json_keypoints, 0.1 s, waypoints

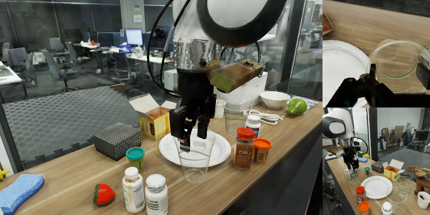R 515 87 129, 0 0 -100, -2 100 0, 61. Camera 289 432 376, 63 -68 -37, -74 -67 -4
{"arm": {"points": [514.4, 86.9, 248.6, 515.8, 46.2, 128.7, 514.0, 127.3, 128.5]}}

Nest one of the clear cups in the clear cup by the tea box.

{"arm": {"points": [537.1, 21.9, 295.8, 537.9, -18.1, 175.5, 536.1, 63.1, 176.0]}}
